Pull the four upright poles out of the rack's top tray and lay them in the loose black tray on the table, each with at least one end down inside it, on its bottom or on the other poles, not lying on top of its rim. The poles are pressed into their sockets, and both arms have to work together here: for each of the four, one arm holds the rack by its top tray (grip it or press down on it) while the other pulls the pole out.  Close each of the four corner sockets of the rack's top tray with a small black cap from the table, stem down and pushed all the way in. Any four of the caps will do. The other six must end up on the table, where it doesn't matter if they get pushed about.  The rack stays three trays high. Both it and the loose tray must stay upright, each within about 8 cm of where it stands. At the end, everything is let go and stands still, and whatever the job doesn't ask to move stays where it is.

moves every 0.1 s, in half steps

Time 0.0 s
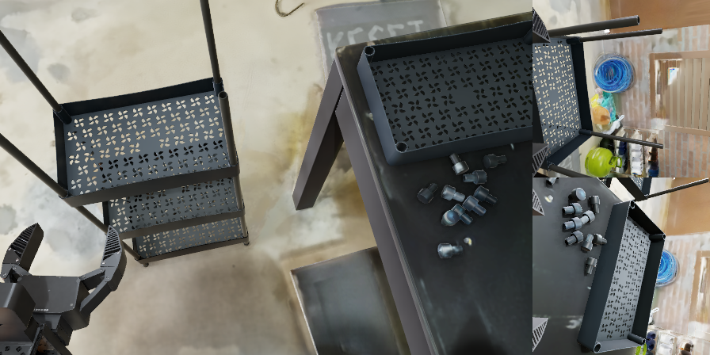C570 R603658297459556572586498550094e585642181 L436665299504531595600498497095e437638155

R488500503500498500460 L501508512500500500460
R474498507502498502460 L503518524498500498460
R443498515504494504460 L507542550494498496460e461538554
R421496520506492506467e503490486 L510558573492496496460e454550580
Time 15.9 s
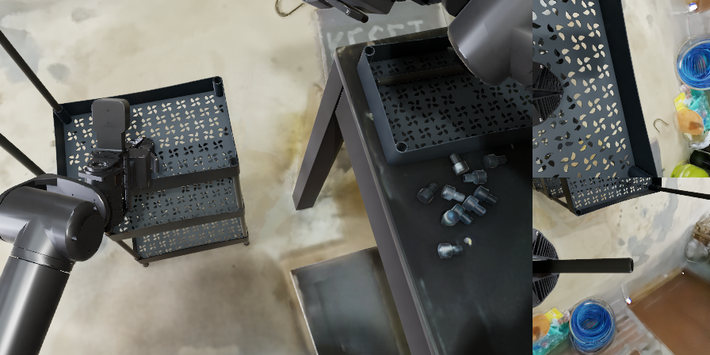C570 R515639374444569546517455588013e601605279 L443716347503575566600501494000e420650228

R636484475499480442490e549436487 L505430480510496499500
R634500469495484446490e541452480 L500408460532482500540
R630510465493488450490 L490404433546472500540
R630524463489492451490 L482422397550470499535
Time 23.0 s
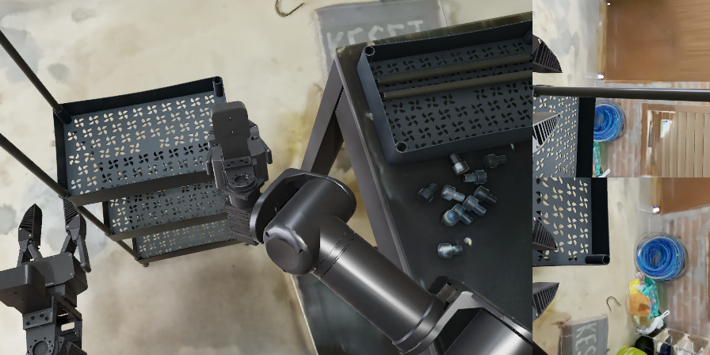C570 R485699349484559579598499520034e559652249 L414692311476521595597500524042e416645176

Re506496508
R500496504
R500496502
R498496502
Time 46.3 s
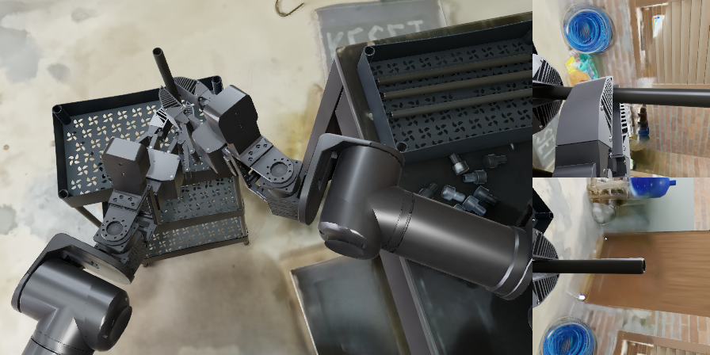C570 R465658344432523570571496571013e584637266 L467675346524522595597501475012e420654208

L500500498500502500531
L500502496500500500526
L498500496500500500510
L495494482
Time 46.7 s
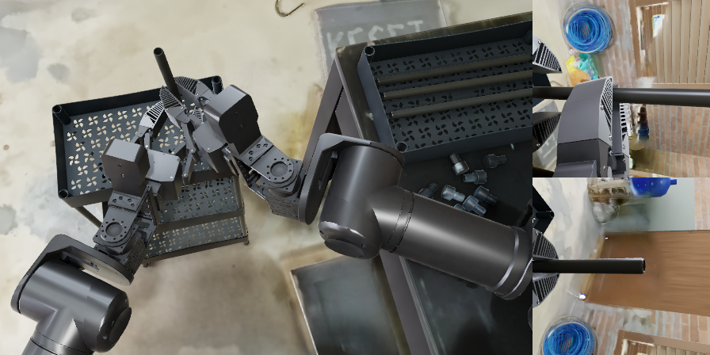C570 R465658345432523570571495571013e584637266 L467675345525521594597500474042e420654206

L492488468
R510490501500498494490 L485480447
R520480501503494490490 L482474431
R544456510509488480490 L483476439
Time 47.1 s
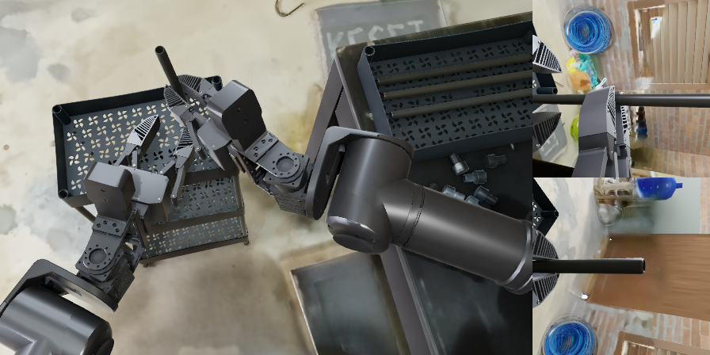C570 R468656344431526567568491573013e588633268 L464670335525521595597500474042e415651198

R561444511512482471490 L489484451
R585424517514478461490 L493494476
R599416515514474455490 L499500490
R611416518515474453490e576398510
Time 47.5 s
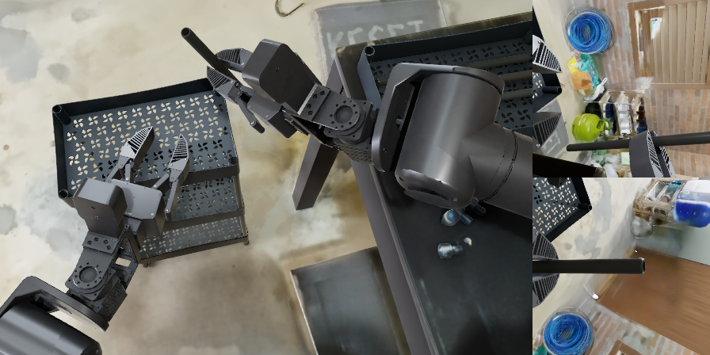C570 R486644346430543557548468582013e602615273 L463669330525521594597500474042e413650194

R615426516513474453490e564404497
R622440513507478450490
R627450513505480448490
R628466507499480450490
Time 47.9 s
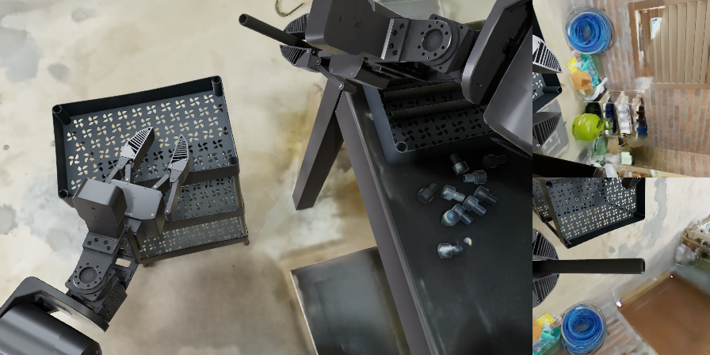C570 R510634348440565547517454587013e614597271 L463669330525521594597500474042e413649193

R634480505495484450490
R636496505491488451490e525456479
R634506503489492451490e519470481
R630524497484494453490
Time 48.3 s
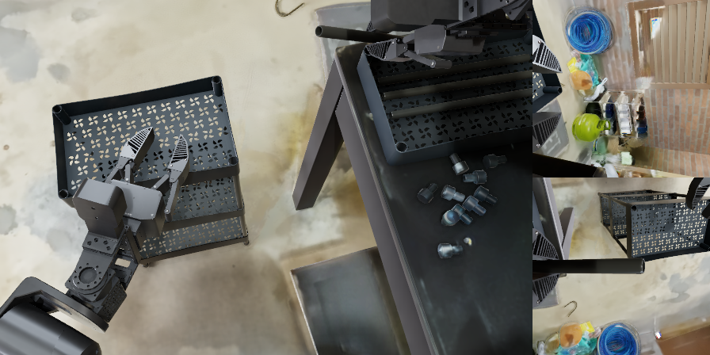C570 R537634348464586536493459591013e619587267 L463669330525521594597500474042e412649193

R628530495483496453490
R628544495480500455490
R622552495478500457490
R617570492478502459490
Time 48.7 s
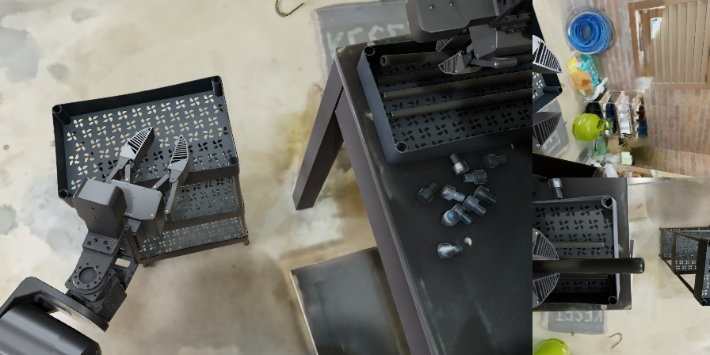C570 R563644346493597523480477595013e619585267 L463669330525521594597500474042e412649193

R609578492478504459490e491520510
R575584488480504467490e485528517
R545586490483504477490
R520566493491502487490
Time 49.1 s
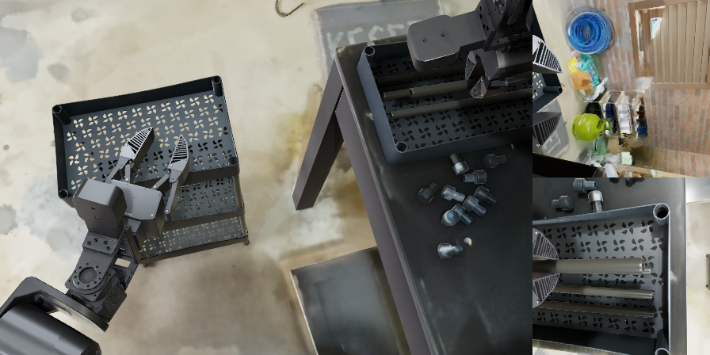C570 R576657345514598512479491597013e617588269 L463669330525521594597500474042e412649193

R508546494
R502520498
R502508498
hold
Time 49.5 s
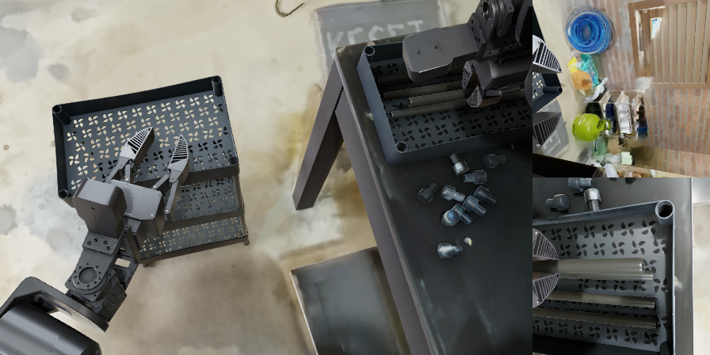C570 R577663345515598510479493598013e616590270 L463669330525521594597500474042e412649193

hold
R500512498
R500522498
R502538498500502498490
R502550498
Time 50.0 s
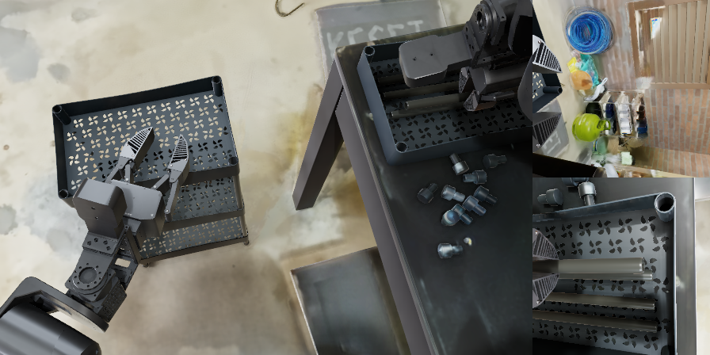C570 R577668345516598511480492598013e615591271 L463669330525521594597500474042e412649193

R500556494
R500554494
R498542496
R500532496
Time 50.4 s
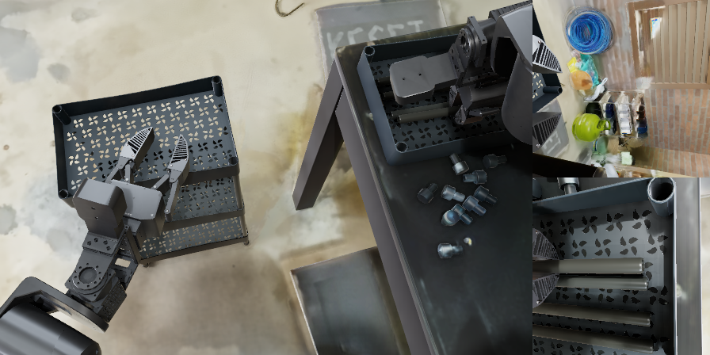C570 R576677345516598511480492598013e614595271 L463669330525521594597500474042e412649193

R500518498500500500514
R502510498500500500512
R502510496500500500511
R500500500500500500505
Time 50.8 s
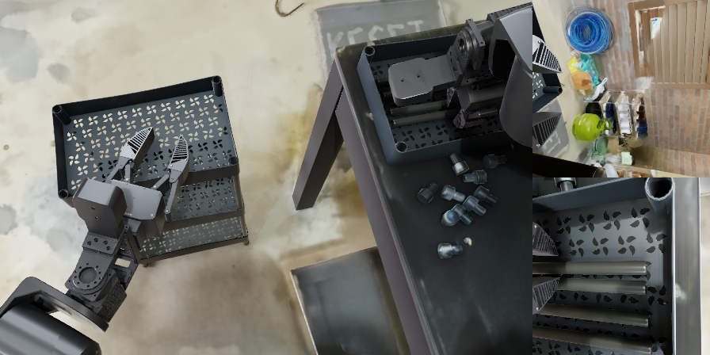C570 R576677345516598511480492598023e614595271 L463669330525521594597500474042e412649193

R500500500
hold
hold
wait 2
R500486500
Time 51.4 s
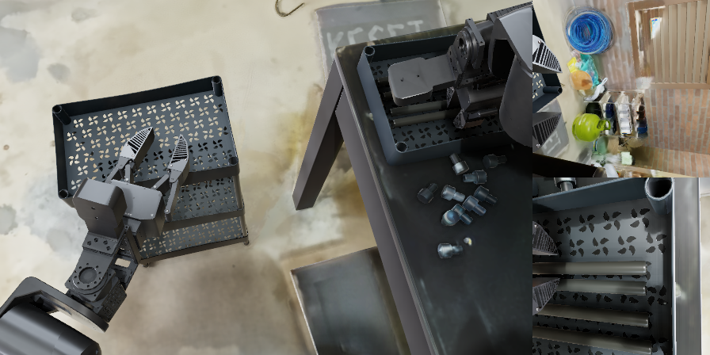C570 R576677345516598511480492598024e614595272 L463669330525521594597500474042e412649193

R498472498
R498450498
R498436500
R501440488497516512500
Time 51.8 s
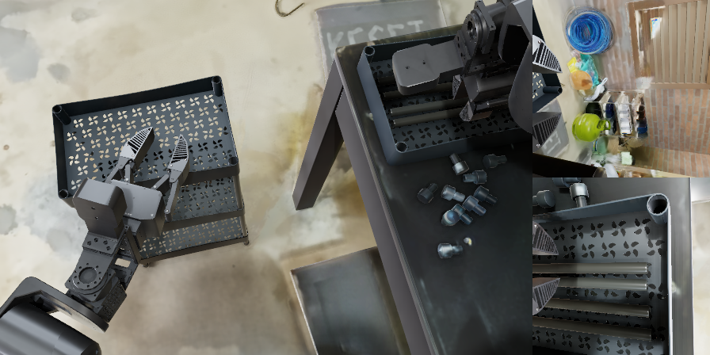C570 R575668343515598509482493598024e616592270 L463669330525521594597500474042e412649193

R504452472493528522500
R513460447484544529500
R516466425480556535500
R529486409478560531500
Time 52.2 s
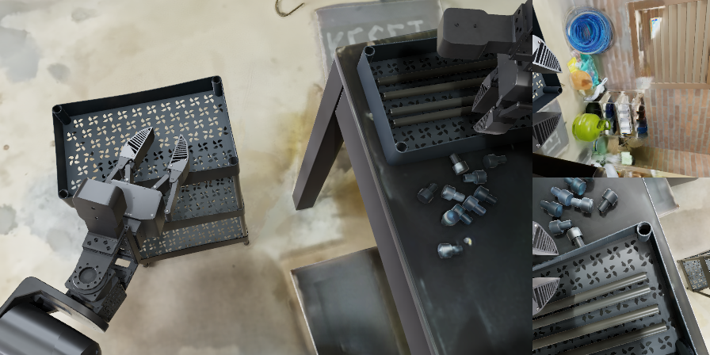C570 R577661333497600497511503599024e621589264 L463669330525521594597500474042e412649193

R537504402477560527500
R539528406479550515500
R543542416482540503500
R527540439486524499500
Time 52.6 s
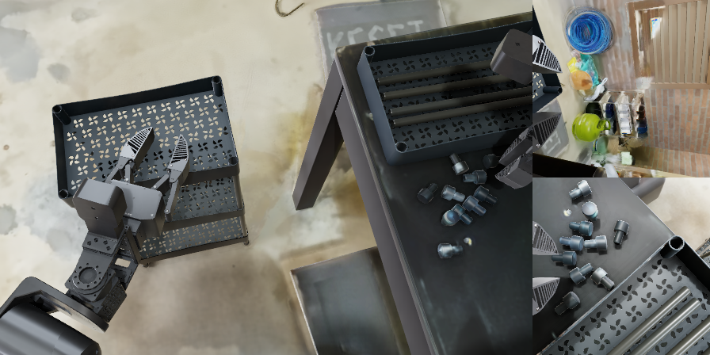C570 R585666315482597487545520587024e627589253 L463669330525521594597500474042e412649193

R520528463490514497500e507512484
R507512484496504498500
R502504492
hold
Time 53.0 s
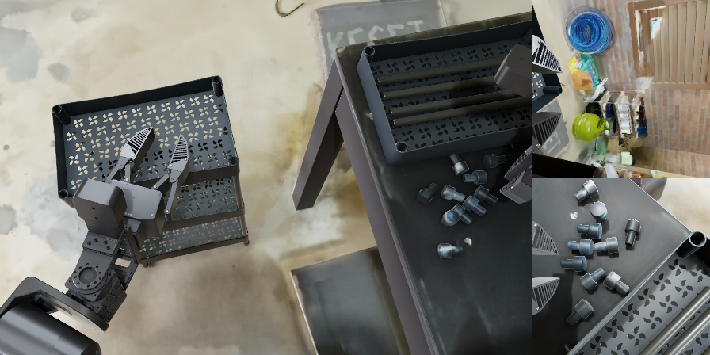C570 R587669310483597484550523584024e628590251 L463669330525521594597500474042e412649193

hold
hold
R498512496
R496524494500496500500
R495536490
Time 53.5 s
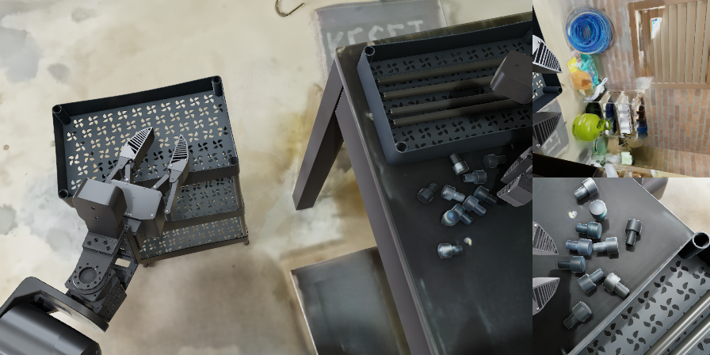C570 R587672310483597484549522584024e628591251 L463669330525521594597500474042e412649193

R493544490498498500500
R493538490
R492530492
R496518496500500502476
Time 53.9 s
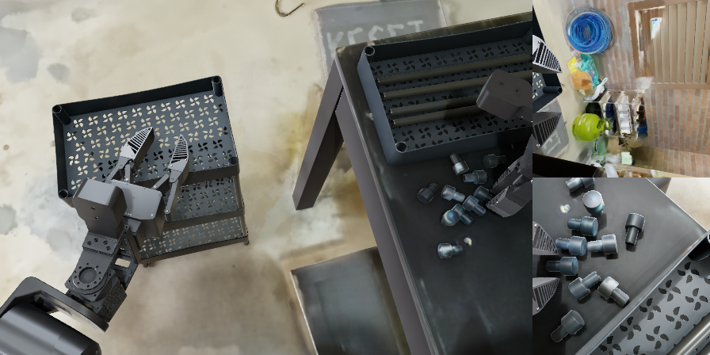C570 R585679308483597483548523585021e628593252 L463669330525521594597500474042e412649193

R498508498500500502476
R502502500500500500484
R502502500500500500491
R500500500500500500491
R500500500498500500491
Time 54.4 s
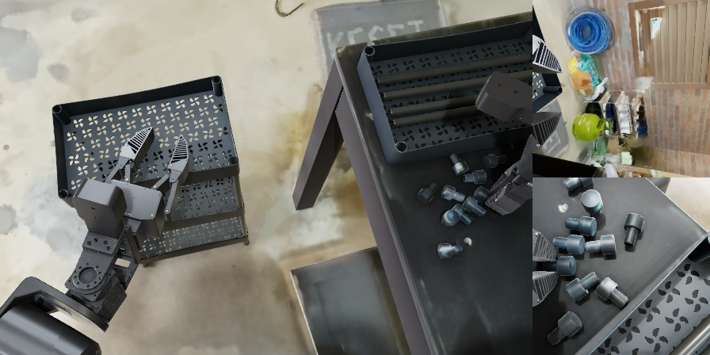C570 R585679308482597483548523585010e628593252 L463669330525521594597500474042e412649193

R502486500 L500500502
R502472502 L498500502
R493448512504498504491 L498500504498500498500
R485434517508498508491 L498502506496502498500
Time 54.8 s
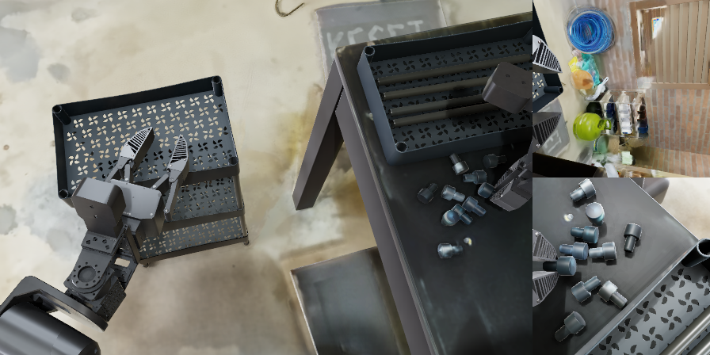C570 R585673308481597483547524585009e628591251 L463669330526522594597499474042e412649194

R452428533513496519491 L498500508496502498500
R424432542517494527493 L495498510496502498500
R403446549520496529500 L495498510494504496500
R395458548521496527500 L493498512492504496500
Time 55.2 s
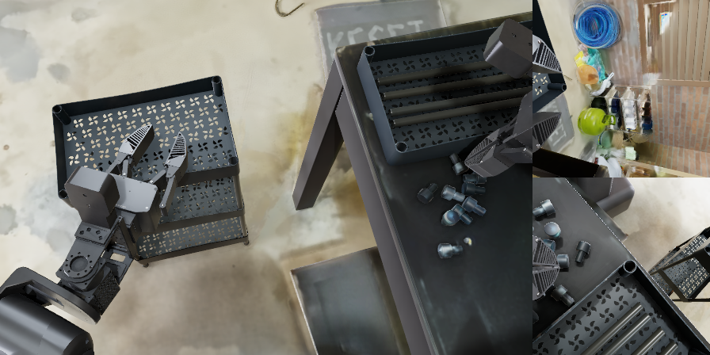C570 R569661317464593494541522589000e628590252 L462670332528526592596495472042e412649195

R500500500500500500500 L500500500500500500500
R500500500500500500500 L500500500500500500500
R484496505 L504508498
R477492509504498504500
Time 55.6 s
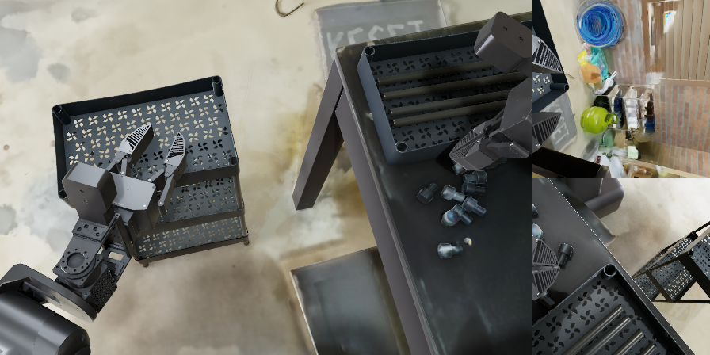C570 R566660318462592495540521589000e627590253 L462670332529527592596495472042e411649196

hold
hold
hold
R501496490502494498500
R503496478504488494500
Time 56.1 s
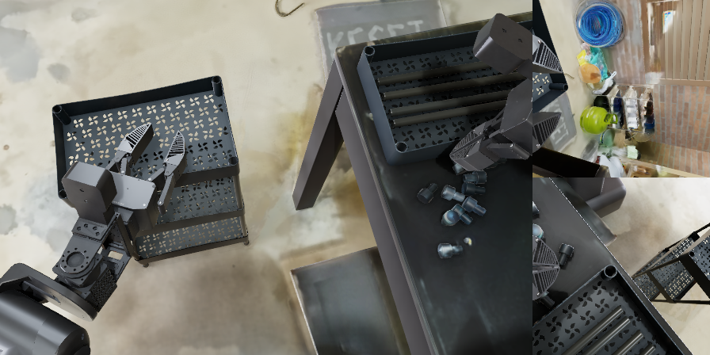C570 R566660317462593495539520590000e628590253 L462670332529527592596495472042e411649196

R509500452511478485526
R510500432517468479526
R511512410525460473522
R511526398534454470508
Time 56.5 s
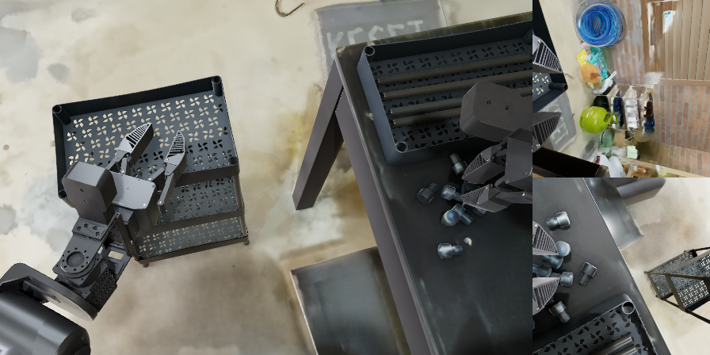C570 R569661304480598505518498598025e632584242 L462670332529527592596495472042e411649196

R507536398529458474500
R505536408525464479500
R503528436517476487500
R501520452506486492500
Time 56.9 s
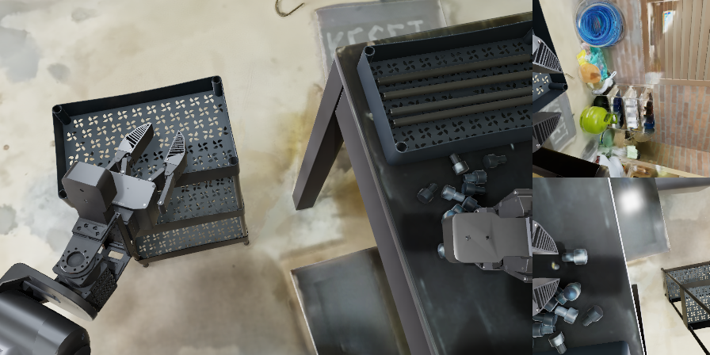C570 R570667290490598519495480598025e635578231 L462670332529527592596495472042e411649196

R501510480502494496500
R501506490
hold
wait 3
R500514502
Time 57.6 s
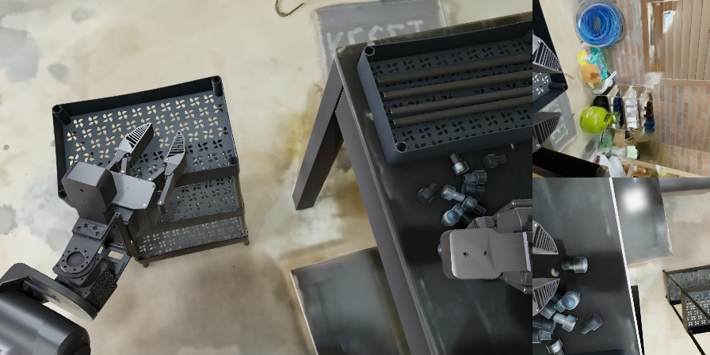C570 R570668288491598520493480598025e635577230 L462670332529527592596495472042e411649196

R500526504
R498538504500500498500
R498544506
R496542502
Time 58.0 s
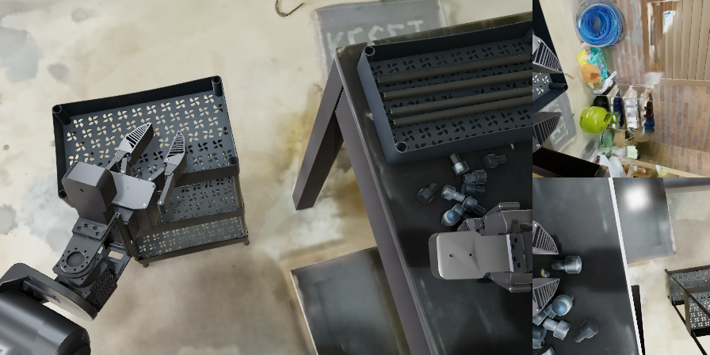C570 R570675290492598520493479598025e634582234 L462670332529527592596495472042e411649196

R498534502
R498518502500500500475
R500508502500500500475
R500502502500500500483
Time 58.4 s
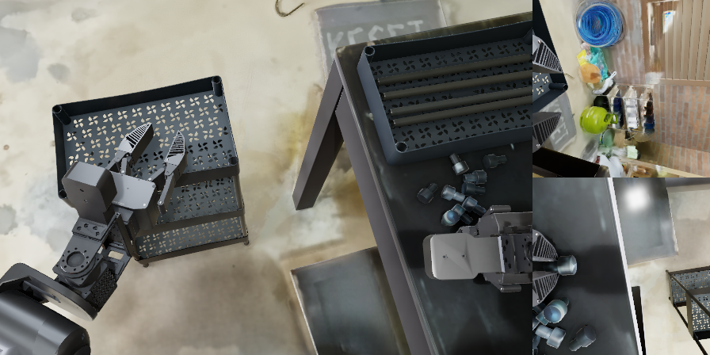C570 R570679290492598520493479598011e634584235 L462670332529527592596495472042e411649196

R498500500500500500491
R498500500500500500491
R498500500500500502491
hold
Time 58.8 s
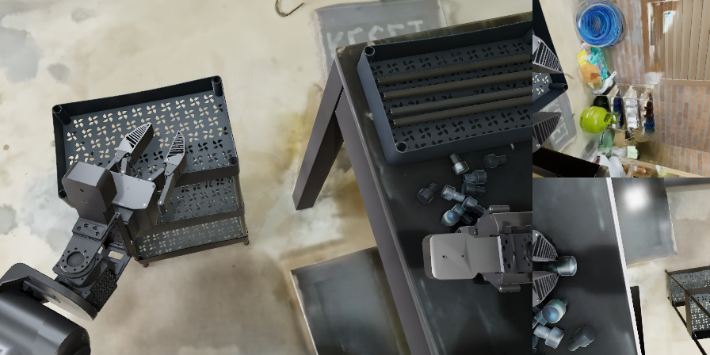C570 R570679290492598520493479598010e634584235 L462670332529527592596495472042e411649196

hold
hold
hold
R502488498
R502474498
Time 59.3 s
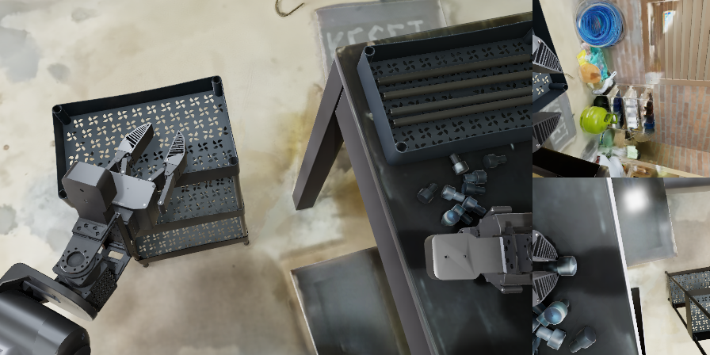C570 R570678289492598519493480598010e634583235 L462670332529527592596495472042e411649196

R494452504502500504491 L498500502498500498500
R488438507502500508491 L498500504
R460436530501500516491 L498498506498502500500
R435440547501500524491 L498500506496504498500
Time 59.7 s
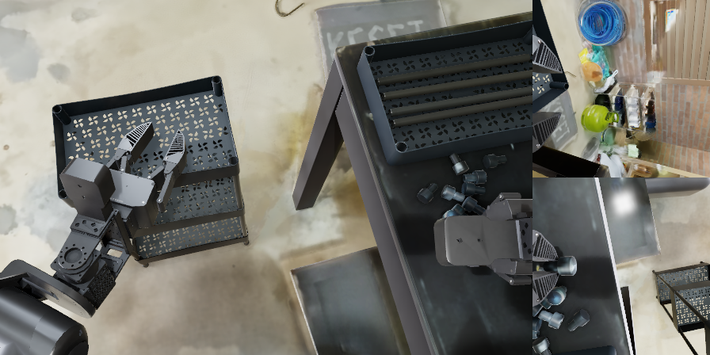C570 R566668290486597517495482598010e634579232 L462670332530528591596493471042e411649197

R416452564502500528491 L496500508496504498500
R410464569502502530491 L493502510494502498500
R404476571502504530491 L493502512494502496500
R404482571502506530491 L493498514494504496500
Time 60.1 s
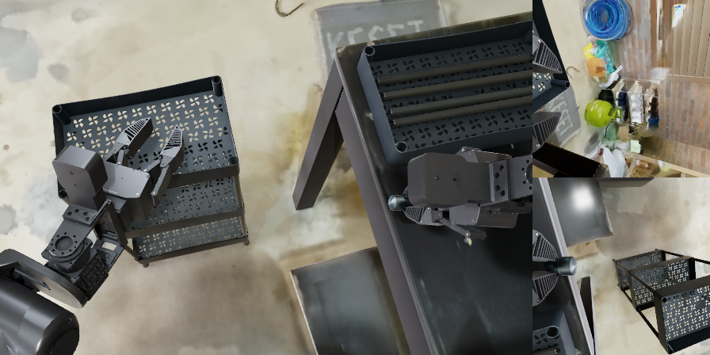C570 R548662302466592518501481598010e632586242 L462670334532530590595490469042e410649199

R402490567500506530491 L491500514492504496500
R404494567500508530491 L491498516492504496500
R404502565502510530491e465568548 L489500517490504497500
R404508563502510530491e460576542 L489500519490506495500
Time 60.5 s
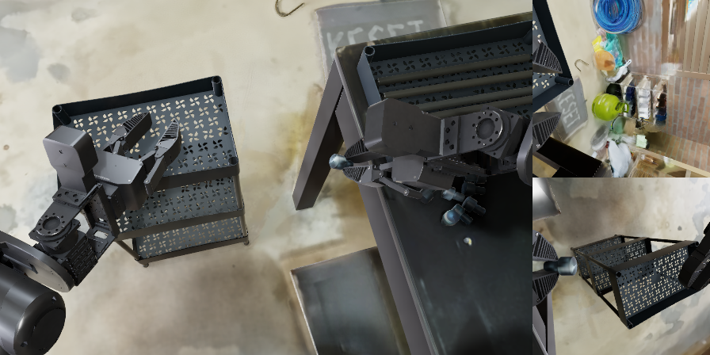C570 R529660315448583521510481598010e626596255 L461671337536535586593484467042e409649204

R403514557500512532491 L489498519490506495500
R405516559500514530491 L487500519490504495500
R405522557502516530491 L489498517492504496500
R403524555502518530491 L489500517492504498500
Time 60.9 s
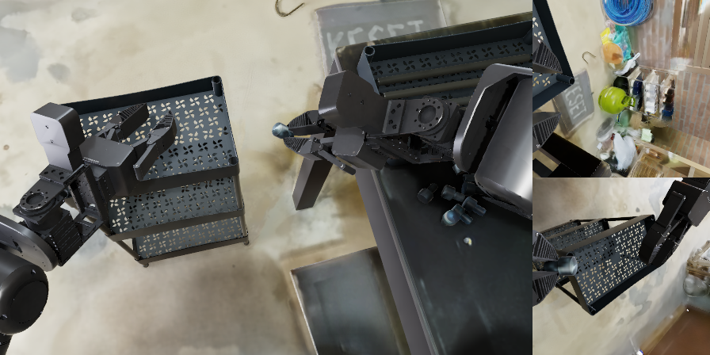C570 R506664329432567530525483595010e614613262 L459671341542540582591478464042e408648210

R405532551500518530491 L491500516490504497500
R405534551502520530491e428590502 L491498516492504498500
R409542549502522528491e420594492 L491498514494502498500
R407546545500524530491 L493500510494502498500
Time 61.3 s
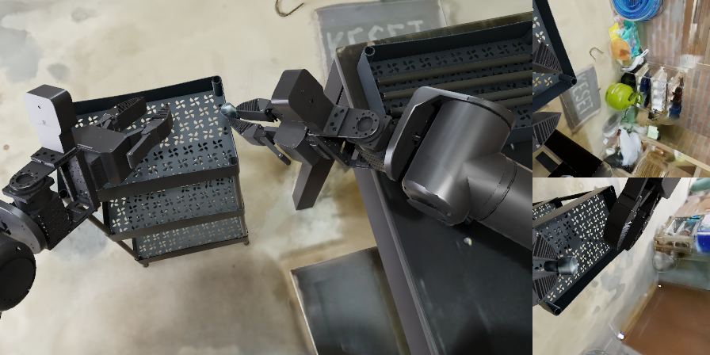C570 R486670339425551541541488590010e599630263 L458671343544543579589474464042e407647215

R411550545502526530491 L496498508494502498500
R414554543502526528491 L496498508
R420558536501526526491 L496498506498502498500
R426556534501524524491 L498500504
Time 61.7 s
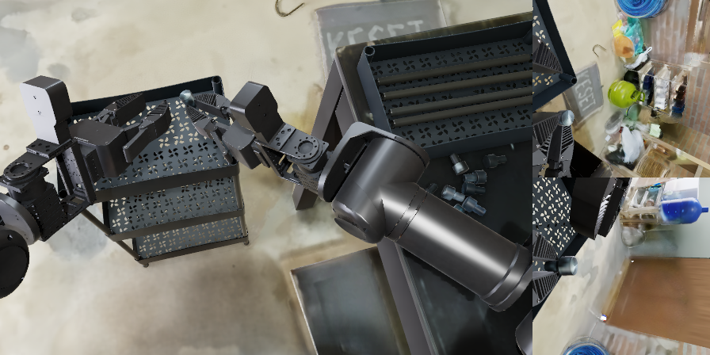C570 R469679348425534557559495581010e581642260 L457671345546544577589472463042e407647217

R451546521499516516491 L496502504498502500500
R471532512500512508491
R491514510502508504491
R494506502
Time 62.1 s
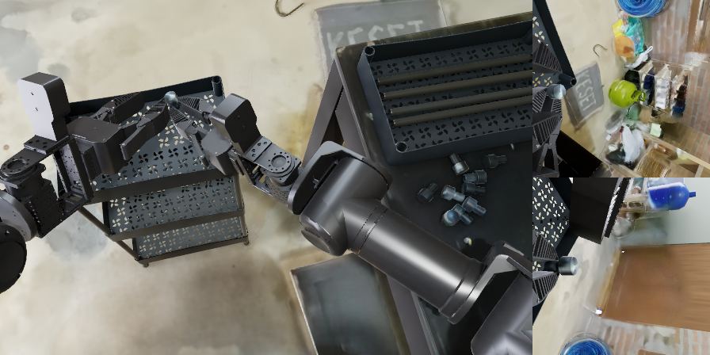C570 R463684351427529562564499577010e571646258 L457671345546545577588472463042e407646218

R502504502
hold
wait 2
L505506510496500500500
L513514521
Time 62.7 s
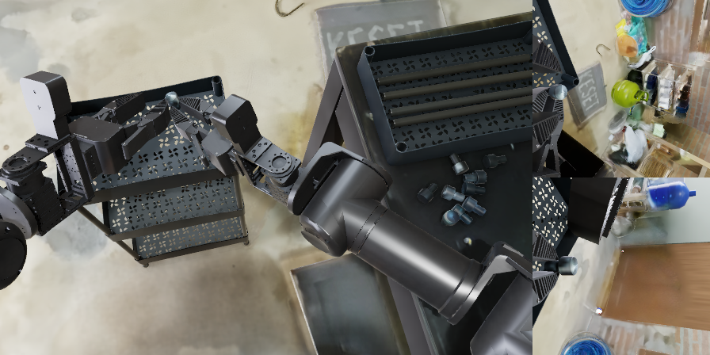C570 R463684351427529562564499577010e571647258 L457672346547546575588471463042e407646220

L520516531496500500500
L522522533
L518516531
L517514525
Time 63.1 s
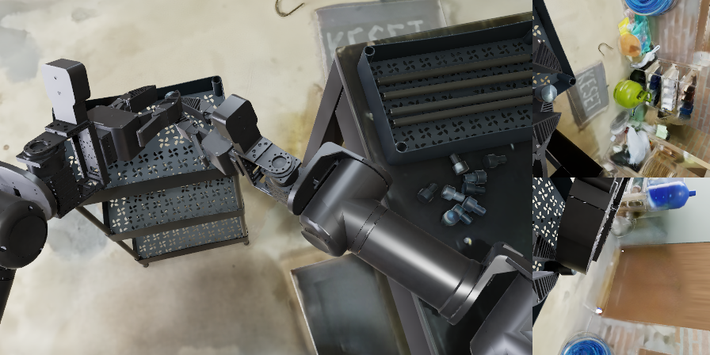C570 R463684351427529562564499576010e571647258 L461676352547548575588471463042e410647225

L511506515500500498460
L506502508500500498460
L502498504500500500469
L500498504502500500482
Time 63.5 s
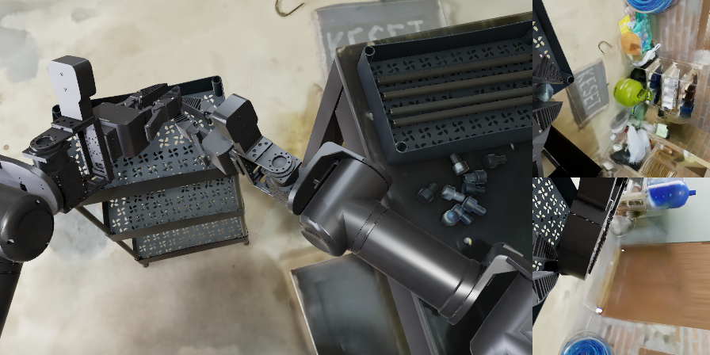C570 R463684351427529562565499576010e571647258 L462677353547548574588470463019e411647227

L500498502502498500482
L500498502500498500482
hold
L498496502
